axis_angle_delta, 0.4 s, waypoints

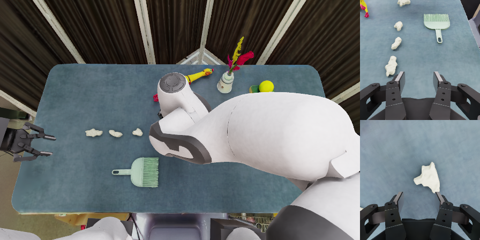R 425 33 87, 0 -1 -100, -38 -92 1, 50. L 298 485 140, 6 -70 -71, -100 -8 0, 46. Camera 154 4 835, 38 2 -93, 7 -100 1

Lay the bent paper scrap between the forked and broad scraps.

right position: 0.2 -17.5 -1.6; rotation: 0.04 0.00 -1.00 23.2; gripper: 5.0
left position: 0.0 0.0 0.0; gripper: 4.6
